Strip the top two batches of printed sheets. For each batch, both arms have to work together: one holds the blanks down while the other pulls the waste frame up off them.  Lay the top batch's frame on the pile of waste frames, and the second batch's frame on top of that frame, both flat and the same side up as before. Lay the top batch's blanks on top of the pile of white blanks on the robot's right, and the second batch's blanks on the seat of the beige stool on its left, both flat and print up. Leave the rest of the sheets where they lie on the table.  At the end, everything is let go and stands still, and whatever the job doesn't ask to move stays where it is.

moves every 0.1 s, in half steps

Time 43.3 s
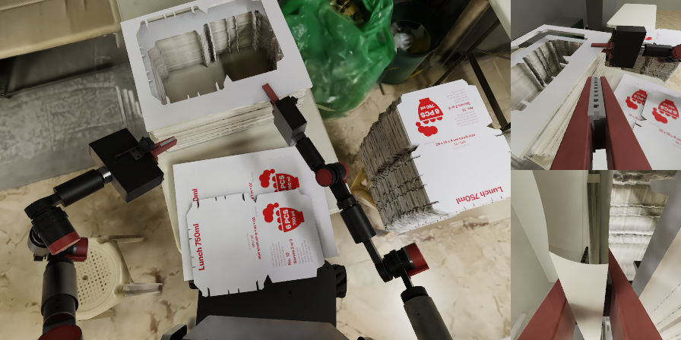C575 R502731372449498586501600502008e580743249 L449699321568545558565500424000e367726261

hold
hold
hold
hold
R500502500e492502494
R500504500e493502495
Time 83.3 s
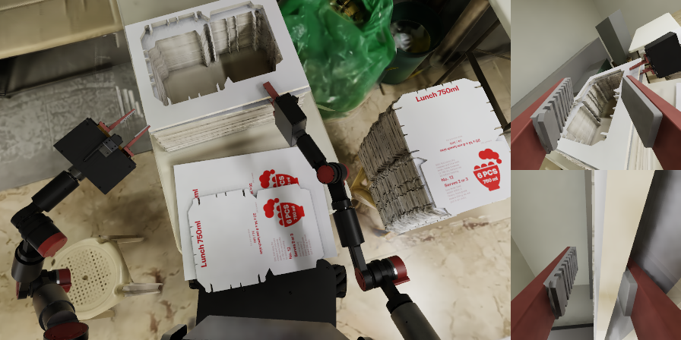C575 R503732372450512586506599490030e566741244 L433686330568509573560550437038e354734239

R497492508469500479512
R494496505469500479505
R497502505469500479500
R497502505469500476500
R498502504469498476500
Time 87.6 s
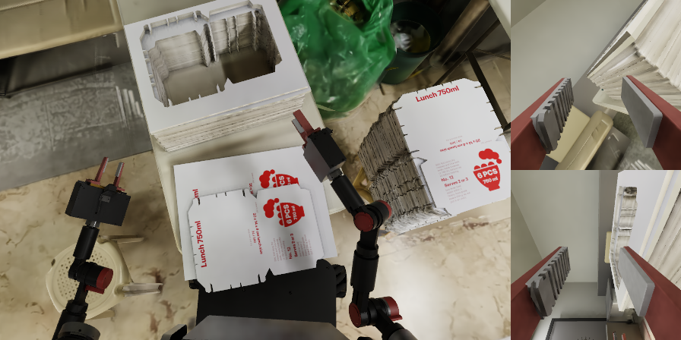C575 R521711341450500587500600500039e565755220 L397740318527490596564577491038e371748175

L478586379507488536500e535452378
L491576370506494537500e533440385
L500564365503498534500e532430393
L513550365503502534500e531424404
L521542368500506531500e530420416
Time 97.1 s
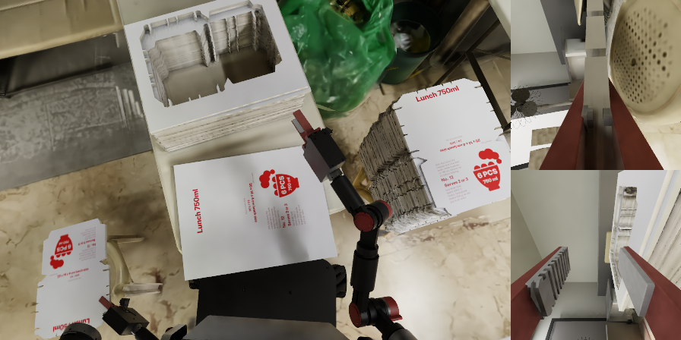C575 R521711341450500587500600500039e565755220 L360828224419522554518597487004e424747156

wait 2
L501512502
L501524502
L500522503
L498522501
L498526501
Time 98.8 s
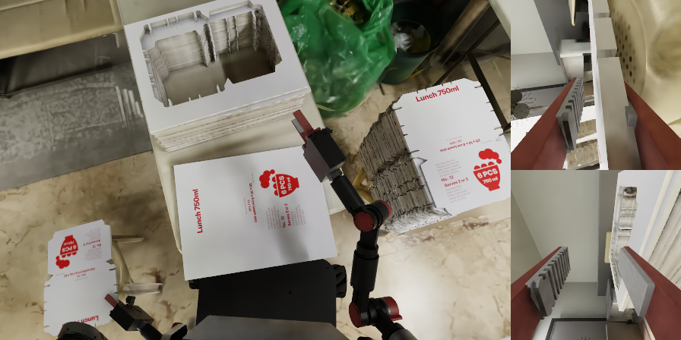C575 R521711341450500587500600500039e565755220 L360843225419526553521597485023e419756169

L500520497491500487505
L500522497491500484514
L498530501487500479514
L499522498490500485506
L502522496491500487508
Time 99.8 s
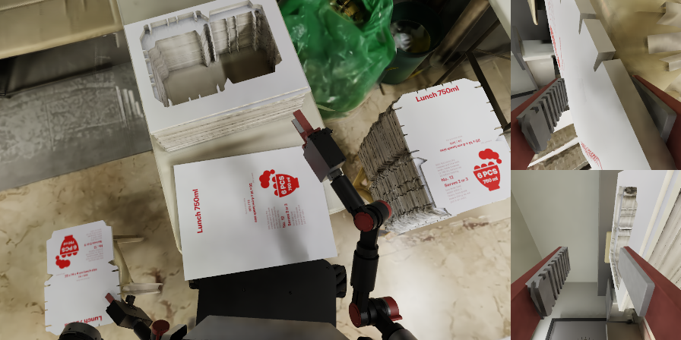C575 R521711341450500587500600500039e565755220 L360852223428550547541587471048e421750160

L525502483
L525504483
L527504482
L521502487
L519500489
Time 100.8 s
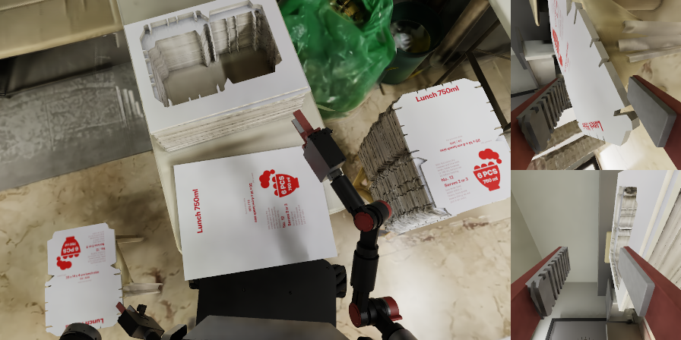C575 R521711341450500587500600500039e565755220 L372847215427550548541587472048e427744155

L540440473
L544434465
L527464477
L508496491
L504504499
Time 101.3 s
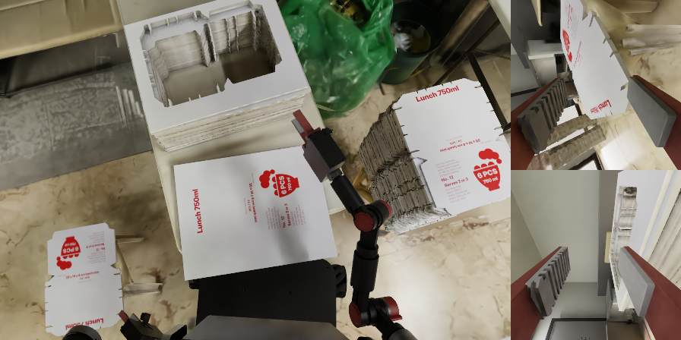C575 R521711341450500587500600500039e565755220 L379837210428550547541586471048e434734147

L503504500
hold
L503502500
hold
hold
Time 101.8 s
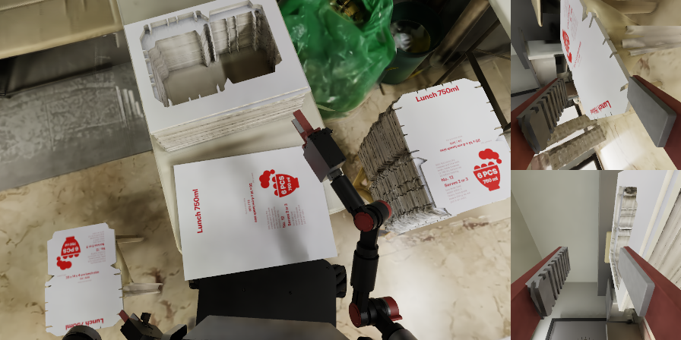C575 R521711341450500587500600500039e565755220 L379837210428551547541586471048e434734147

hold
hold
hold
hold
hold
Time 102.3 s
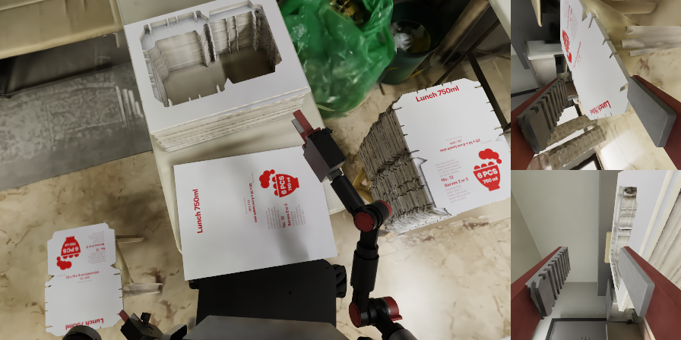C575 R521711341450500587500600500039e565755220 L379837210428551547541586471048e434734147

done
